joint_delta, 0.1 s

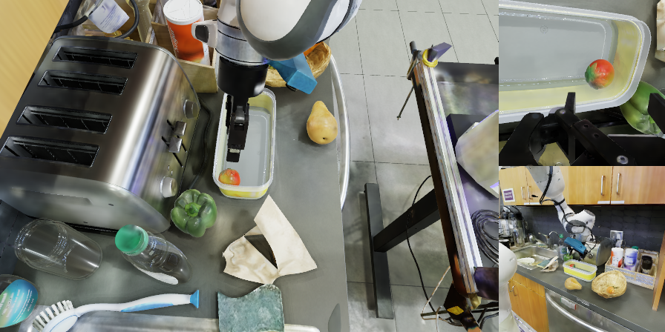R joints 3 10 -1 -132 40 143 -36, 547 78 109, 12 39 -91, -10 92 38, 75. Camera 497 376 607, 3 -46 -89, -100 -7 0

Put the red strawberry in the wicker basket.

R503515502498502521496499
